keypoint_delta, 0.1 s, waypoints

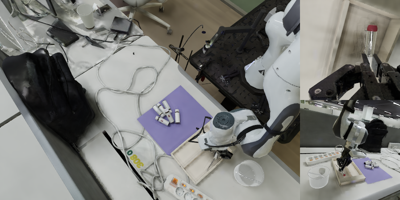R 328 1008 199, 20 97 -16, 78 -25 -57, 13. Camera 1041, 1 90 44, 100 -1 0

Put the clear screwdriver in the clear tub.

R505452503511497497490504511
